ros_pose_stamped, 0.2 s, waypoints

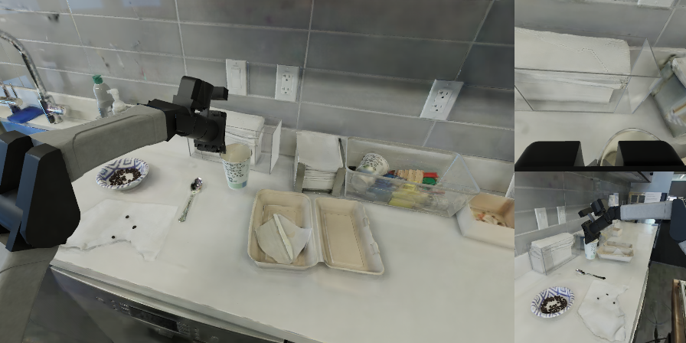R 609 -93 151, 81 -7 -58, -1 -99 11, 5. Camera 53 -374 564, 75 24 -62, 32 -95 2
pose: {position: {x: 0.6086, y: -0.0926, z: 0.1508}, orientation: {x: 0.890, y: 0.020, z: 0.453, w: 0.052}}
gripper: {position: 0.0052}

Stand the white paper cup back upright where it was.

pose: {position: {x: 0.6131, y: -0.0903, z: 0.1321}, orientation: {x: 0.895, y: 0.024, z: 0.442, w: 0.052}}
gripper: {position: 0.0029}
